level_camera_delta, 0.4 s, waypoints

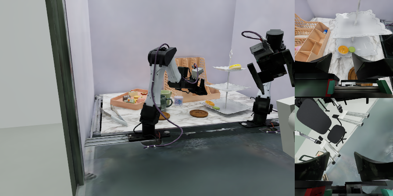R 449 181 699, -40 34 -85, -73 45 52, 88. L 348 358 1266, 89 19 41, 41 2 -91, 72. Camera 478, 0 30 95, 100 0 0

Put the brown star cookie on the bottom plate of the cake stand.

R500500500500500500500 L412449539498475502501
